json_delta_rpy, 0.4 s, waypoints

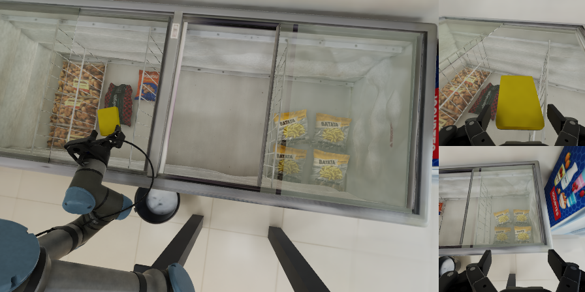R 371 -369 419, 47 1 -88, -2 -100 -2, 88. L 552 568 24, 77 26 -58, 32 -95 0, 88. Camera 479 84 741, 9 8 -99, 13 -99 -7

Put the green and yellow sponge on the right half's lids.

{"left": {"position": {"x": 0.0, "y": -0.2, "z": -12.1}, "rotation": {"roll": -0.1, "pitch": 0.0, "yaw": 0.0}, "grip": 0.98}}
